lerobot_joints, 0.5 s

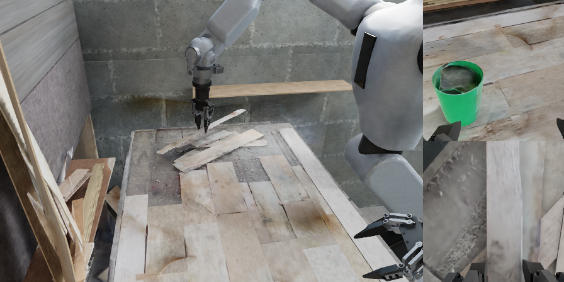R joints 58 74 -138 79 -69 34 25, 542 -266 55, 0 0 -100, -71 70 0, 34. L joints 138 -58 -94 -125 -51 21 34, 276 450 155, 79 -21 -58, -24 -97 3, 90. Camera 581 867 639, -6 -87 -49, -100 6 1
{"right_j1.pos": 58.3, "right_j2.pos": 73.7, "right_j3.pos": -138.4, "right_j4.pos": 78.6, "right_j5.pos": -69.5, "right_j6.pos": 33.9, "right_j7.pos": 25.0, "right_grip.pos": 38, "left_j1.pos": 138.3, "left_j2.pos": -58.5, "left_j3.pos": -94.2, "left_j4.pos": -124.7, "left_j5.pos": -50.9, "left_j6.pos": 20.6, "left_j7.pos": 34.1, "left_grip.pos": 100}

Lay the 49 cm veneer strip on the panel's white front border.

{"right_j1.pos": 60.9, "right_j2.pos": 74.6, "right_j3.pos": -139.9, "right_j4.pos": 79.5, "right_j5.pos": -68.9, "right_j6.pos": 34.0, "right_j7.pos": 26.8, "right_grip.pos": 25, "left_j1.pos": 138.3, "left_j2.pos": -58.5, "left_j3.pos": -94.2, "left_j4.pos": -124.7, "left_j5.pos": -50.9, "left_j6.pos": 20.6, "left_j7.pos": 34.1, "left_grip.pos": 100}
